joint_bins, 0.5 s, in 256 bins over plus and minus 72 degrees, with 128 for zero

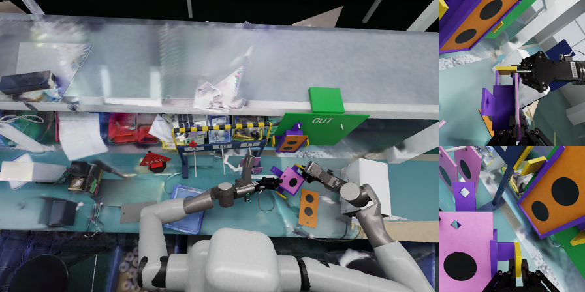R joints 69 104 -78 -120 45 17 33, 402 -333 228, 58 41 -70, 77 -54 33, 8. L joints -38 18 69 -109 -96 14 21, 343 -224 232, 29 -94 -19, -55 -33 76, 6. Camera 77 54 1222, 39 -1 -92, 2 -100 2

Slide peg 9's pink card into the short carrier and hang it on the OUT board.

128 136 122 128 132 113 119 0 124 152 120 110 121 141 124 71
